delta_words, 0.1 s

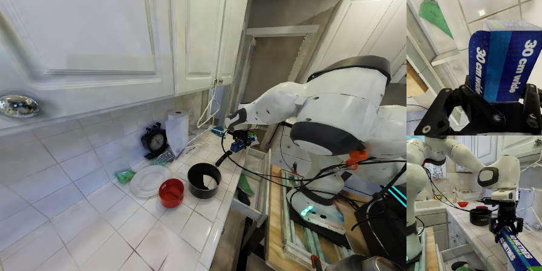R 327 496 706, 19 98 8, -67 7 74, 72. Camera 584, 4 51 86, 100 -7 0

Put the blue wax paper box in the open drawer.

R right 43 up 1 away 7 ccw 5 close 40
